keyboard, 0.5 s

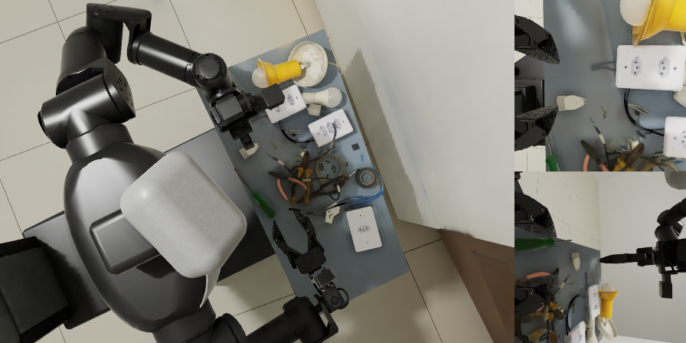R 61 1155 -88, -48 25 84, 87 7 48, 55. L -59 1165 154, 6 99 -8, 44 -10 -89, 61. Camera 1257, -1 100 4, 100 1 0

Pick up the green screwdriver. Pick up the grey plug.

R> a41 f37 w18 i2 q10 l3 x11 L> d3 f31 s35 i4 q6 j3 x10
